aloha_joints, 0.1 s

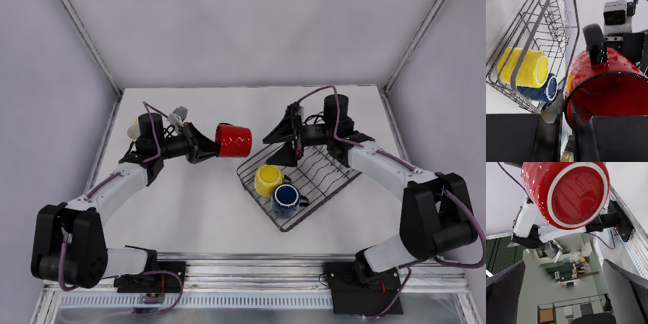R joints 17 90 57 9 -71 72, 269 -36 267, -2 99 -12, -7 -12 -99, 86. L joints -10 78 44 8 50 -61, 306 100 219, 43 -86 -28, 0 -31 95, 6. Camera -113 13 858, 50 3 -86, 1 -100 -3
[-0.174, 1.364, 0.774, 0.135, 0.881, -1.062, 0.07, 0.304, 1.563, 0.990, 0.155, -1.243, 1.252, 1.00]

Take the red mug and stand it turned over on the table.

[-0.093, 1.434, 0.995, -0.362, 0.897, -0.723, 0.00, 0.310, 1.606, 1.165, -0.389, -1.159, 0.791, 1.00]
